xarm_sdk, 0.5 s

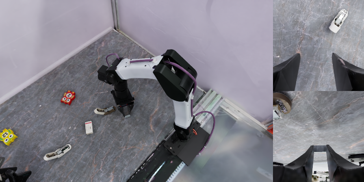R 252 -192 47, -17 11 -98, -43 -90 -2, 24. L 341 252 106, 38 -73 -56, -85 -52 9, 58. Camera -1 8 805, 34 -36 -87, -72 -70 1
right.set_servo_cartesian([251.9, -191.7, 46.5, -178.6, 11.7, -25.3])
right.set_gripper_position(236)
left.set_servo_cartesian([340.7, 252.4, 105.9, 170.9, -55.1, -51.4])
left.set_gripper_position(576)

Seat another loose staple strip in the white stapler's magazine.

right.set_servo_cartesian([261.3, -132.9, 86.1, -176.9, -3.9, -22.5])
right.set_gripper_position(185)
left.set_servo_cartesian([340.6, 252.4, 105.8, 170.9, -55.1, -51.4])
left.set_gripper_position(580)
